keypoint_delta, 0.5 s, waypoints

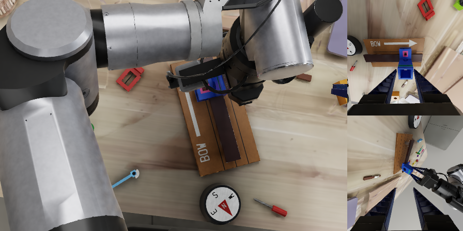R 378 693 166, -87 46 17, -49 -80 -35, 50. L 188 739 193, -1 100 0, -27 0 96, 51. Camera 847, 12 98 16, 99 -12 0

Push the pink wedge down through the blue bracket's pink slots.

R500500500502504502498496499 L400440483485500484506498501
